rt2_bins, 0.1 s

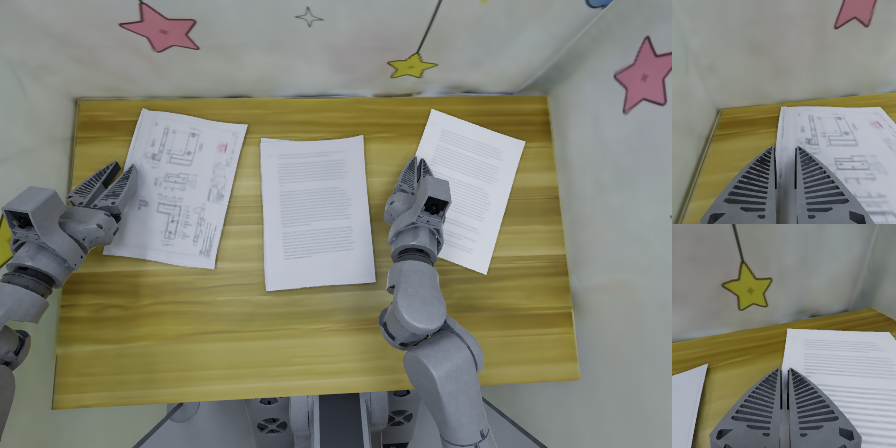R 599 -172 23, 81 -25 -53, -30 -95 -1, 8. L 598 406 29, 83 -15 -54, -17 -98 0, 25. Base. Camera 394 31 637, 14 -5 -99, -4 -100 5

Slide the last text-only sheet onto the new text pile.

0 128 128 127 128 128 128 255 128 128 128 128 128 128 200 128 128 128
